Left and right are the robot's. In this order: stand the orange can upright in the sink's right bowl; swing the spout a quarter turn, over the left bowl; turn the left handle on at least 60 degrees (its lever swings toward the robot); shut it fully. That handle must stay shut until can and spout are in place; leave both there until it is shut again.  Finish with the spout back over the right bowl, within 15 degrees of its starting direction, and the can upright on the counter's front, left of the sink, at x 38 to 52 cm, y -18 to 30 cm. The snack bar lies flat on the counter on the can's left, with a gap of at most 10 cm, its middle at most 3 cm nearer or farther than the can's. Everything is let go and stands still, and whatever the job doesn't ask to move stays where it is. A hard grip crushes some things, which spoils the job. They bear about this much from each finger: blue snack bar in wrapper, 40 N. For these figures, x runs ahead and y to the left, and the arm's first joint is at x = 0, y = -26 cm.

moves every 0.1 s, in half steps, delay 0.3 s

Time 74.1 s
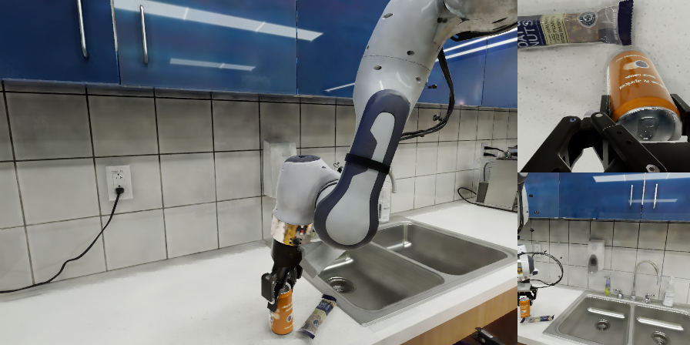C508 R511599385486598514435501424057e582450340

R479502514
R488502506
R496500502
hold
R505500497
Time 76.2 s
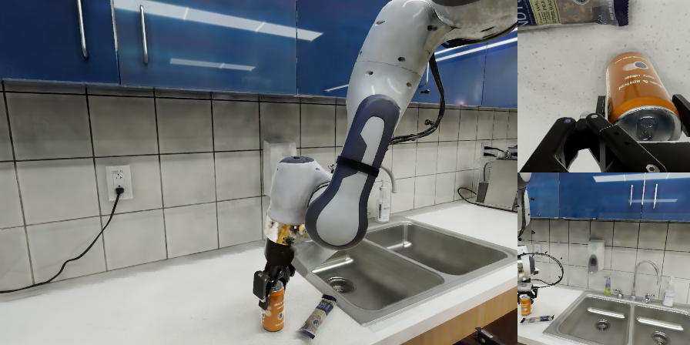C508 R507600387484598514435500424073e580452341

R498494506
R498496503
hold
hold
hold
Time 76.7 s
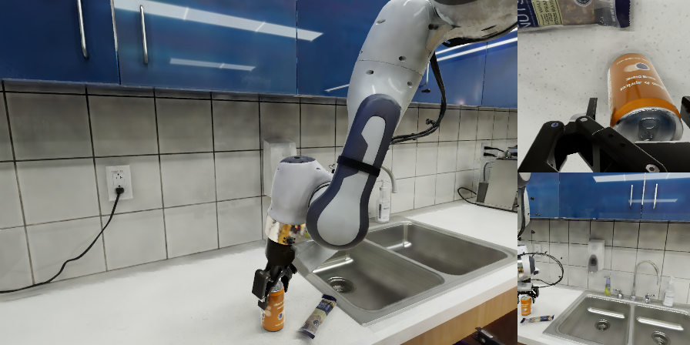C508 R507599388484598514434500425078e580452341

hold
R498462499500500500509
R500422500500500500509
R513378500500502497495
R534350502499502494488
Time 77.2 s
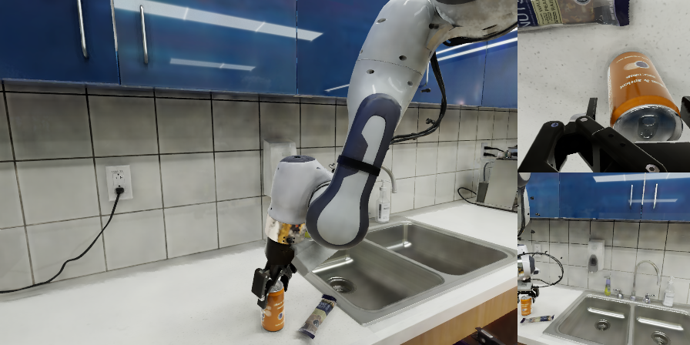C508 R507599388483598515434500425080e582450338

R551382500497520490491
R561426494495538491500
R561472490492552491500
R559500490488562493500
R555514495485566496500
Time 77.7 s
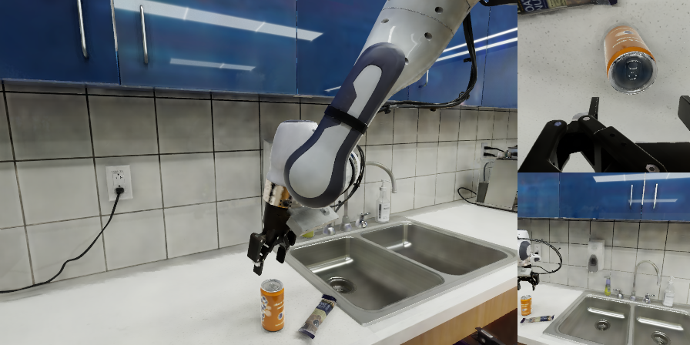C508 R509577390484597516424498435075e588443326

R554518499485568496500
R556518503485570496500
R556516503487570495500
R556516503487568495500
R556516503487568495500
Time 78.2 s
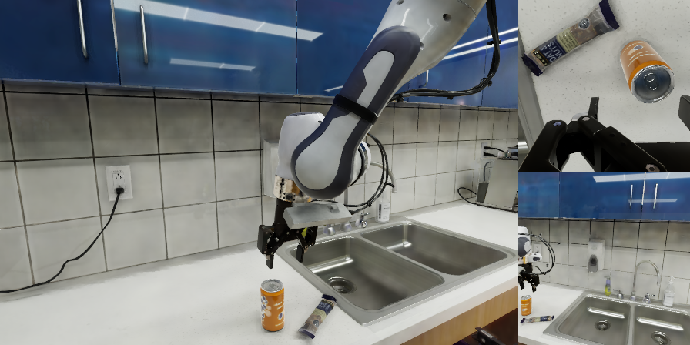C508 R518579389491599514404495473075e590441320

R556516503487568495500
R556516503487568495500
R554516502487568495500
R553516501485568496500
R551518500485568496500
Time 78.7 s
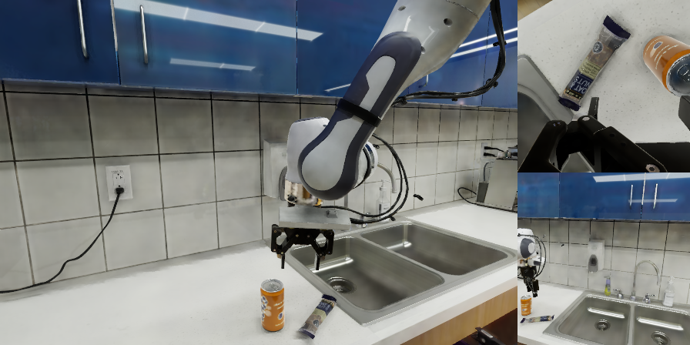C508 R526582390496599510401495513075e591441321

R550518498484568498500
R534514496487548497500
R519510495488526499500
R506508492491512498500
R502506491491506498500
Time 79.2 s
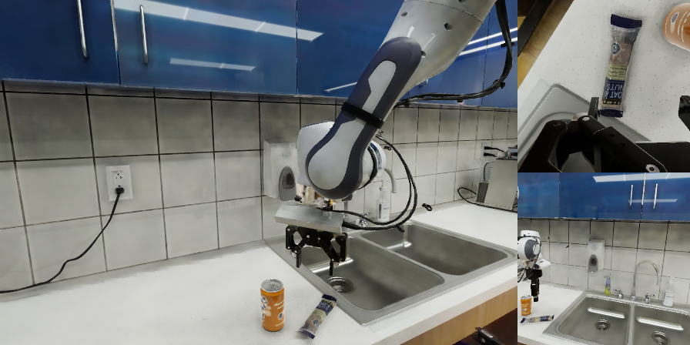C508 R535584392500600506415497552075e592441322

R502506491491504498500
R501506493491502498500
R498504496493502499500
R496502499
R493502502
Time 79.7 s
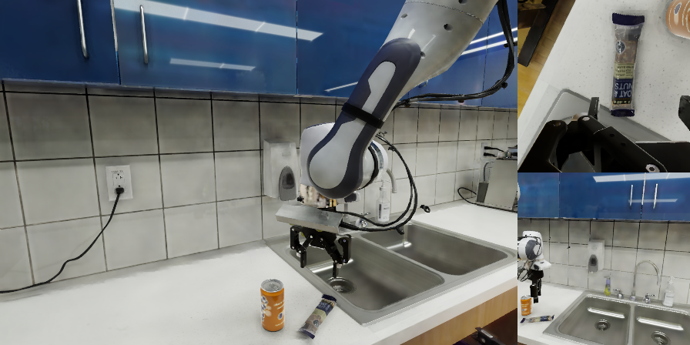C508 R537585391501600504418499557075e592441322

R495502503
R496500502
hold
hold
hold
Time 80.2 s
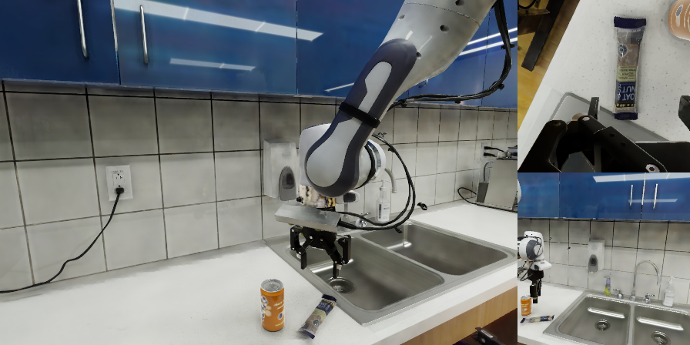C508 R536585391501600501418500558075e592442323

hold
R499532502500502500500
R496566502500506500500
R493602505503510500495
R489628511503512502495
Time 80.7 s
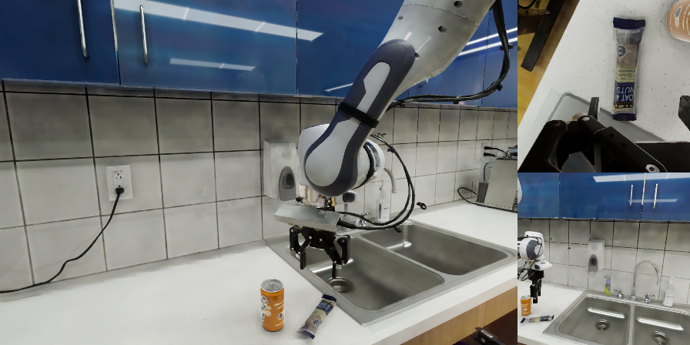C508 R536586391501600501418501557075e591443326

R485630509502508504495
R482622506501506506500
R481600505
R481580505
R482550506
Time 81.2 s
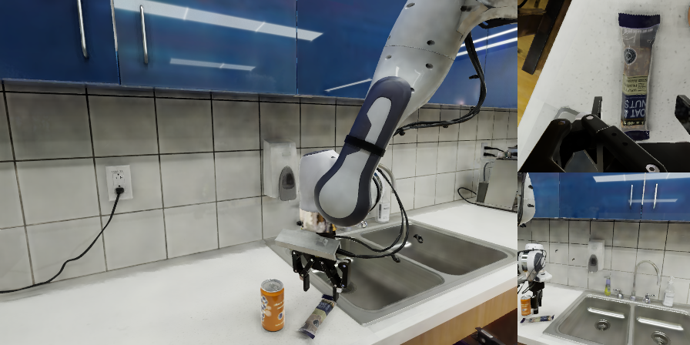C508 R537606391503600500420502560070e588449341

R483528505
R486512505506500502500
R489504504506500502500
R492502501506500502500
R493504499506502502500
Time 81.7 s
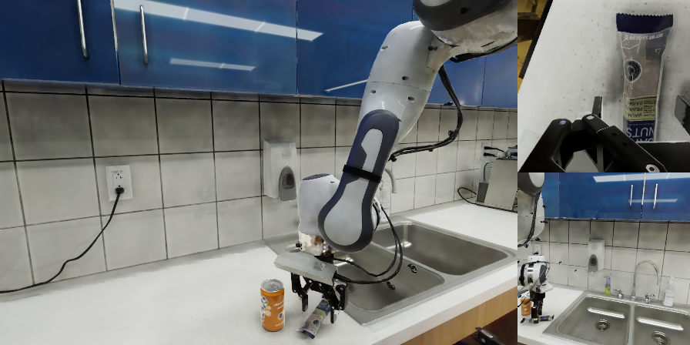C508 R536614391502600499421502561070e585455349

R494504498
R497504495
R499502494
R502500497
R504500498
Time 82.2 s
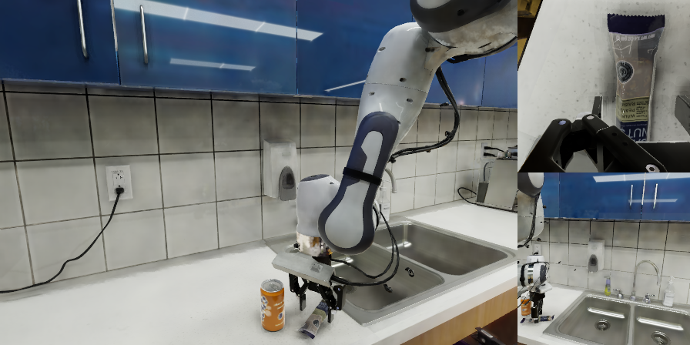C508 R535614392501600501421500561070e584456349

R504498498
hold
hold
hold
hold
